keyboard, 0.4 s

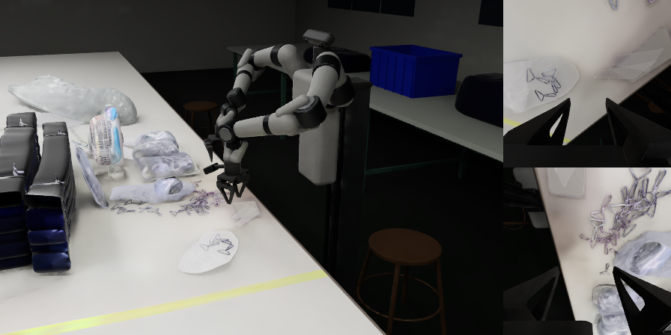R -115 678 1970, 0 100 1, -95 0 -31, 89. L -61 709 1644, 3 100 2, 52 -3 86, 59. Camera 830, 0 34 94, 100 0 0

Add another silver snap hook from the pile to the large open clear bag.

L> f1 s1
